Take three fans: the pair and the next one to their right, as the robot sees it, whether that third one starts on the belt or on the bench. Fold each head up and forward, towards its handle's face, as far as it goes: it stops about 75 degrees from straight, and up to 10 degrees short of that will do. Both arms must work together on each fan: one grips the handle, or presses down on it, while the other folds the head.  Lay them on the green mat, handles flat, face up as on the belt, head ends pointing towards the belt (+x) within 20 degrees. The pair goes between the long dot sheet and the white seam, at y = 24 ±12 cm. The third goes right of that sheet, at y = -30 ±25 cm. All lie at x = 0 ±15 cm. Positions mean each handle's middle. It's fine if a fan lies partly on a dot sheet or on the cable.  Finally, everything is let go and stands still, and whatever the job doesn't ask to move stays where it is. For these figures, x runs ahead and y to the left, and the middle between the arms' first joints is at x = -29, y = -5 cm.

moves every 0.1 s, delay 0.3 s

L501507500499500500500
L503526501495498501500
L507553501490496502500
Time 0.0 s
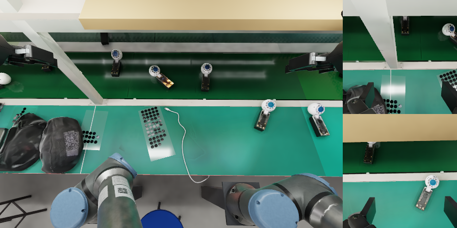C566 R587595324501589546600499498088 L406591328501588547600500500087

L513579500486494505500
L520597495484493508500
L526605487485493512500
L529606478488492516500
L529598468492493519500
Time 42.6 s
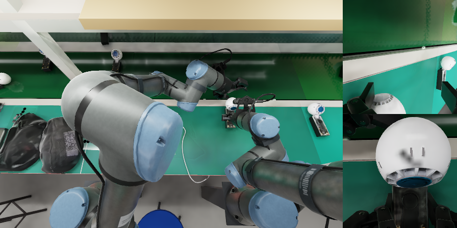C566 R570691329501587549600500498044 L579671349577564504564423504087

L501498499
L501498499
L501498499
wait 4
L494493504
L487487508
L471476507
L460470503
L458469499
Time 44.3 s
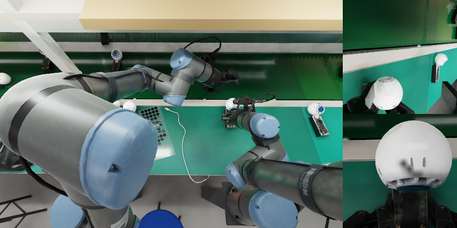C566 R570691329501587549600500498044 L563657350577564504564423504087

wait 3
R500503501493500500490
R499506502486500500490
R500504502489500500524
R500501501496500500524
R501499500500500500524
R500499501500500500517
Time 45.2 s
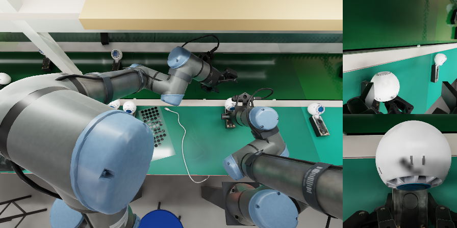C566 R570692330501592539600500499044 L562656350577564504564423504087

R500489497
R500479492
R500461484500500500519
R500450479500500500519
R499448480500500500518
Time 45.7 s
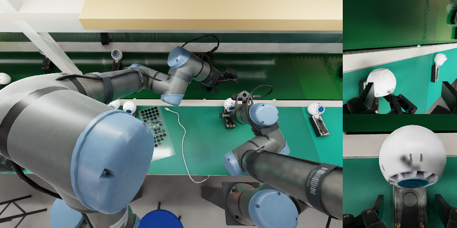C566 R570690329501593538600500499068 L562656350577564504564423504087

R500454483501500500505
R500474491
R500488496
hold
hold
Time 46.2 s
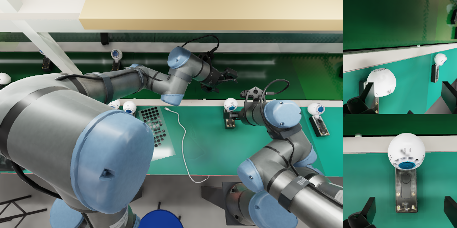C566 R569672322501593537600499499087 L562656350577564504564423504087

hold
hold
hold
hold
hold
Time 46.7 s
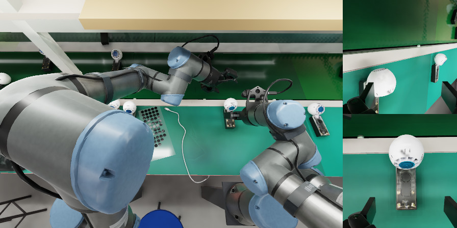C566 R569669321501592538600499499087 L562656350577564504564423504087

hold
hold
hold
hold
hold
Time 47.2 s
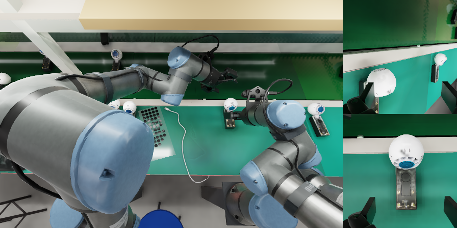C566 R569669320501592538600499499087 L562656350577564504564423504087

hold
hold
